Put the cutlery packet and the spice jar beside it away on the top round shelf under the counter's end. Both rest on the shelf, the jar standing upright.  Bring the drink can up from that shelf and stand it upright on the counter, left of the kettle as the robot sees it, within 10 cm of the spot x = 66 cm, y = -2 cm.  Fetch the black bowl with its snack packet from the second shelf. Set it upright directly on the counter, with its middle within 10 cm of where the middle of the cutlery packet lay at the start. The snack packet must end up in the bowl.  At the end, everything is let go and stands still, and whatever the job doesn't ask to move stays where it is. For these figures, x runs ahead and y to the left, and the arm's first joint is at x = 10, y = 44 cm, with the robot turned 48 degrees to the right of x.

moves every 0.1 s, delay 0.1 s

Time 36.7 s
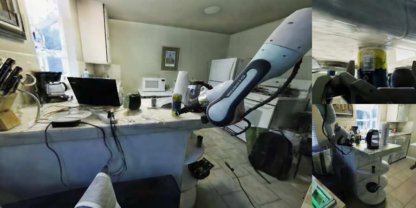C517 R536563423446559560425499434088e621460333

R473483480504499502500
R468484485504499501500
R461483488505498501500
R468485494505498501500
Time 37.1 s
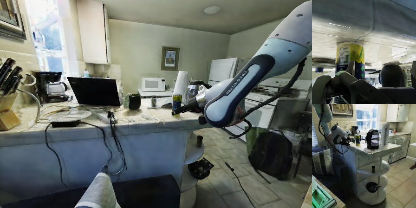C517 R529561416445558560425498434088e619459329

R465487496505498501500
R463490497505499500500
R459491497505499500500
R464492498504499500500
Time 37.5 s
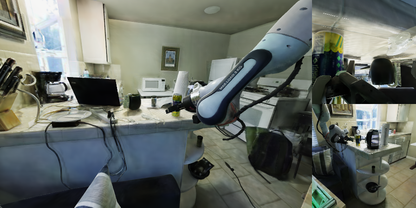C517 R519557412442555560426497432088e616459327

R467494500504498499500
R473495504504499499500
R477496505504499499500
R479496505504499499500
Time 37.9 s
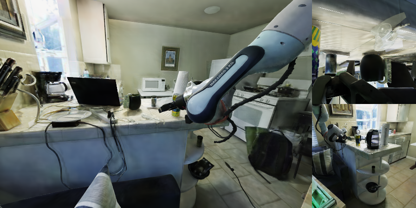C517 R510555409441554560428497431088e611461326

R482497505503499498500
R485497505503500498500
R486497505503500498500
R486497504503500499500
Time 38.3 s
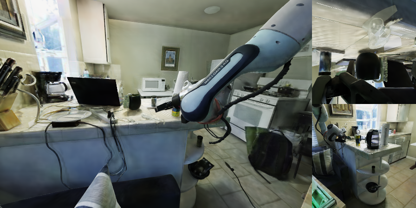C517 R505554408440553560428497431088e609462325

R487498504503499499500
R488499505503499498500
R492499506503500498500
R494499507503500498500
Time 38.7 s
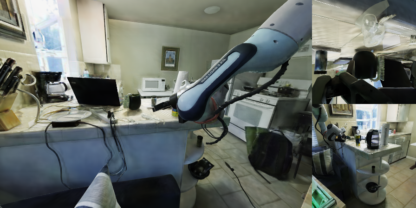C517 R502553407440553560428497430088e607463325

R495499506503500498500
R497500507503500498500
R498500507503500498500
R498500507503500498500
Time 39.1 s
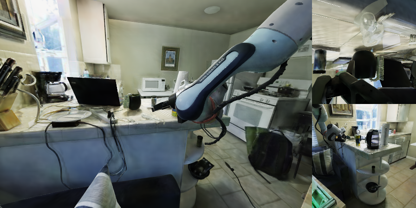C517 R501553407440552560428498430088e607463325

R498500506
R498500504
R498500502
hold
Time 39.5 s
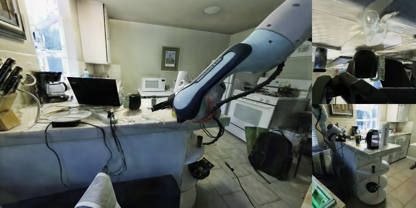C517 R501553409440552561428500430088e606464325

hold
hold
R502499500
R502499500
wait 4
R494508508498500499495
R486517517496500497495
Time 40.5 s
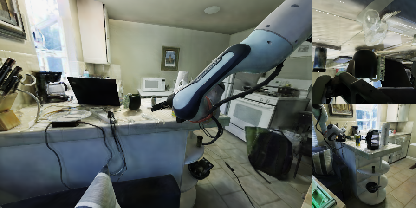C517 R501553409441552561428501430086e605465325

R485517517496500497500
R479523521495499496495
R474527523495499495495
R474531523495499496495
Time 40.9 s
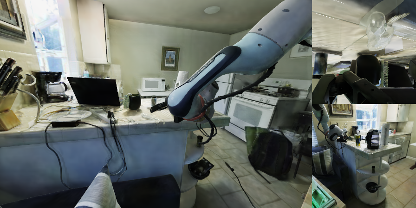C517 R498558414443556560428500431079e602467326

R473532522496499497500
R477533517498499498500
R481535514
R486526509
